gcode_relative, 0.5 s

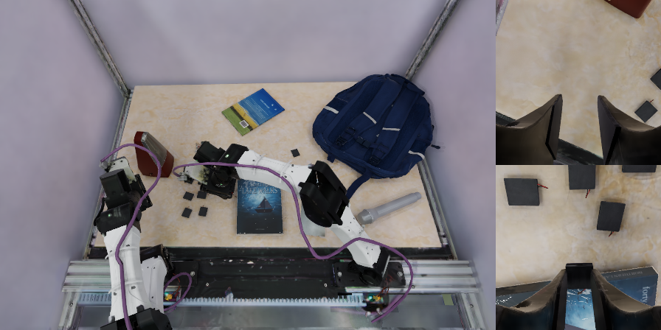R 248 134 59, 6 35 -94, 99 -13 2, 22. L 193 386 129, 62 29 -73, 42 -91 0, 36. Camera -156 21 970, 49 3 -87, 1 -100 -3

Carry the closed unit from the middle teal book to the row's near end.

T1 G91 G1 X-1.9 Y27.9 Z-30.2 A-2.1 B1.2 C-0.7 S10.8
T2 G91 G1 X0.0 Y0.0 Z0.0 A0.0 B0.0 C0.0 S36.3
